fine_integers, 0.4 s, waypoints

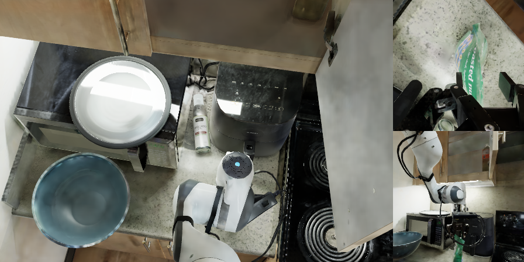R 512 -83 170, 0 0 -100, -63 77 0, 52. Camera 162 -20 1532, 38 3 -92, 9 -100 0
51193,-8320,17000,10545,-29568,60,5195

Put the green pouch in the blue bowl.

51191,-8514,17186,10530,-29564,54,5223
